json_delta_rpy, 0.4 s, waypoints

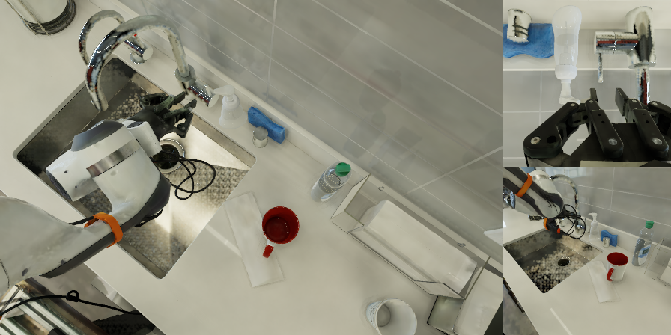R 704 83 175, 89 -6 -46, 6 100 0, 31. Camera 476 -257 940, 22 15 -96, 56 -83 0

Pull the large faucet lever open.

{"arm": {"position": {"x": 57.9, "y": 0.3, "z": -35.0}, "rotation": {"roll": 0.0, "pitch": -0.1, "yaw": -0.1}}}
